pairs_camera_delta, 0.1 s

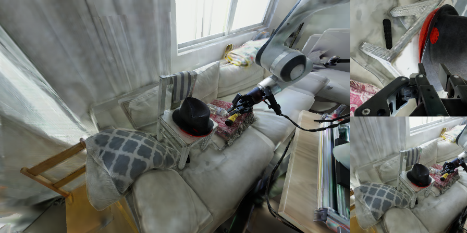R 299 -25 633, -72 57 40, -69 -57 -45, 25. Camera 790, -6 -73 -68

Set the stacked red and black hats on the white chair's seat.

done
